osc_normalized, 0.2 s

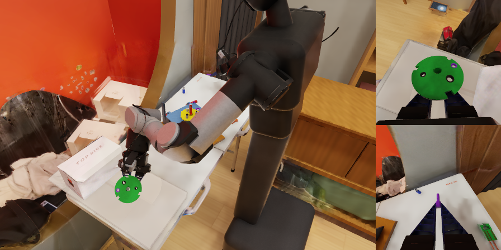R 402 -359 106, 82 0 -58, -18 -95 -26, 13. L 310 475 84, -16 62 -77, 94 34 8, 24. Camera -172 843 942, 38 -62 -68, -85 -53 0

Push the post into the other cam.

[-0.052, 0.297, 0.156, 0.175, -0.011, 0.044, 1.00, 0.065, -0.123, 0.152, -0.342, -0.116, 0.290, 1.00]
